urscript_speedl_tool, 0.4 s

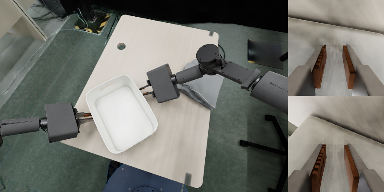R -16 547 253, -83 56 -6, 37 46 -80, 18. L -219 545 141, 76 59 28, -48 20 85, 18. Base. Head 0 67. Camera 595, -1 92 39, 100 1 0

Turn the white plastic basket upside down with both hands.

speedl(in_tool([0.002, -0.001, 0.002, 0.01, 0.01, 0.00]), a=5) # right
rq_move(191) # right
speedl(in_tool([0.001, -0.001, 0.004, 0.01, 0.00, 0.00]), a=5) # left
rq_move(190) # left
set_base([0.000, 0.000, 0.000])
set_head([0.00, 0.00])
